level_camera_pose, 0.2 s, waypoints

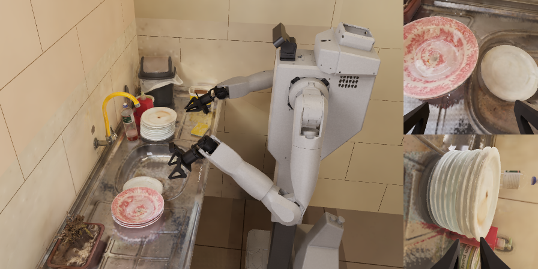R -82 1167 1956, -88 41 -25, -39 -91 -11, 21. L -137 1144 1391, -77 63 -4, -6 -1 100, 89. Base. Head 0 44. Camera 1315, 0 56 83, 100 0 0
R480792739412541475461409489021 L466786598423563496494499600089 B500500500 E500500

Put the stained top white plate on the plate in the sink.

R477791740411540477462408489021
